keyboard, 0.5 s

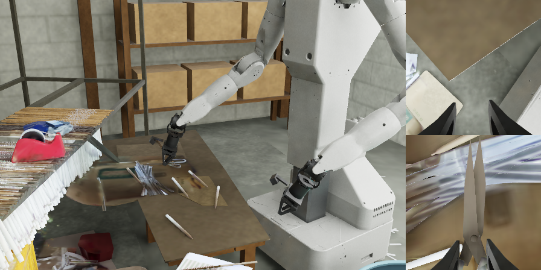R -182 814 1852, -33 94 -3, -5 2 100, 27. L 294 796 1367, -46 86 19, 38 0 92, 32. Base. Camera 900, 0 34 94, 100 0 0

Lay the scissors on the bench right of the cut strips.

R> a24 f2 w57 i1 x27
